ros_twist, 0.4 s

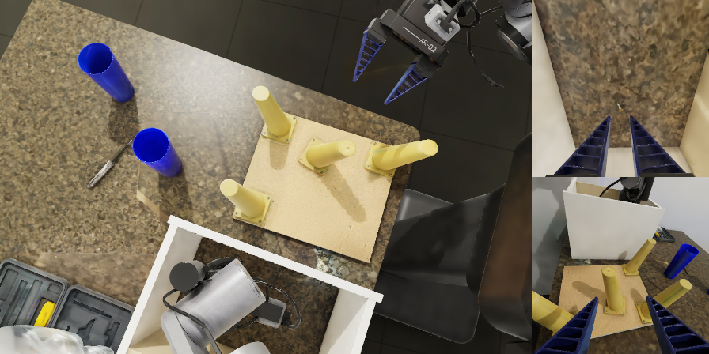R 310 -143 214, 27 89 -36, 95 -20 23, 64. L 442 256 29, 0 0 -100, 1 100 0, 26. Camera 383 179 852, 7 -19 -98, -94 -33 0

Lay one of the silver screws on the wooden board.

right_twist: {linear: {x: 0.000, y: 0.000, z: 0.000}, angular: {x: 0.00, y: 0.00, z: 0.00}}
right_gripper: {position: 0.064}
left_twist: {linear: {x: -0.001, y: 0.000, z: -0.026}, angular: {x: 0.00, y: 0.00, z: 0.00}}
left_gripper: {position: 0.026}
